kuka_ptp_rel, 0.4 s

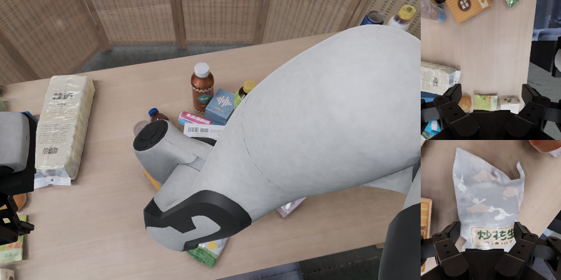R joints 16 18 19 -142 -13 136 49, 307 -32 36, -27 -25 -93, -69 -62 37, 74. L joints 0 -41 -1 -153 1 112 44, 332 252 324, 1 2 -100, -100 -1 -1, 85. Camera 150 -1 770, 44 -9 -89, -21 -98 0

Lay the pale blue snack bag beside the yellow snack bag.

R: PTP_REL {A1 -0.59, A2 -8.31, A3 1.41, A4 0.16, A5 4.74, A6 -7.69, A7 -3.60}
